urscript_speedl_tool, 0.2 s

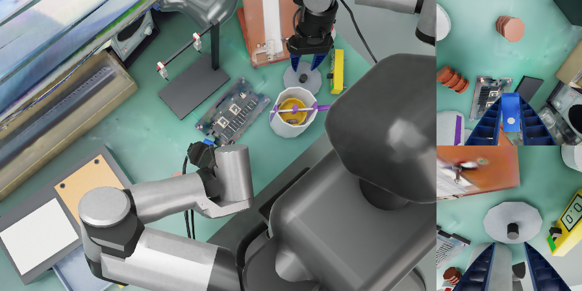R 251 1131 451, 1 95 -32, 100 2 9, 43. L -38 1039 183, -26 90 34, -88 -37 30, 24. Camera 1202, 0 98 19, 100 0 0

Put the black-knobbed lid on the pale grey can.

speedl(in_tool([0.003, 0.001, 0.004, 0.00, 0.00, 0.00]), a=5) # right
rq_move(146) # right
speedl(in_tool([0.000, 0.000, 0.000, 0.00, 0.00, 0.00]), a=5) # left
rq_move(255) # left
